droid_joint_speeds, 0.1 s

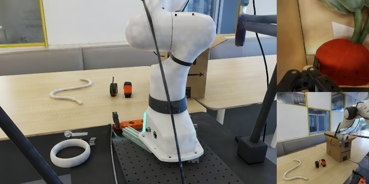R joints -17 40 -16 -109 42 138 138, 533 -281 46, 12 26 -96, -33 -90 -28, 70. Camera -664 275 489, 90 -25 -35, -26 -96 0

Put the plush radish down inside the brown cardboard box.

[0.01, 0.00, 0.00, 0.00, 0.00, 0.00, 0.01, 0.65]
